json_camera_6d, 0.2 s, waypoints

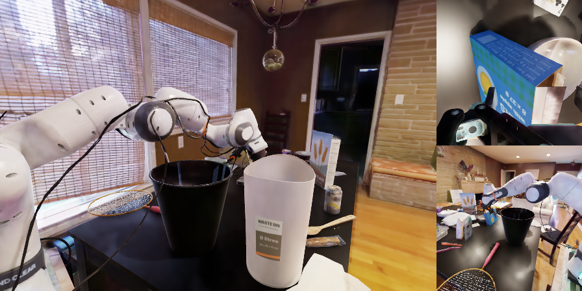R 223 149 1052, 36 87 33, 49 -48 73, 88. Camera 517, 0 -98 -21
{"arm": {"position": [0.223, 0.149, 1.052], "rotation": [-0.795, 0.107, 0.597, 0.485, -0.479, 0.732], "gripper": 0.088}}

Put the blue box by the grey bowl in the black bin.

{"arm": {"position": [0.224, 0.168, 1.057], "rotation": [-0.793, 0.108, 0.599, 0.483, -0.488, 0.727], "gripper": 0.089}}
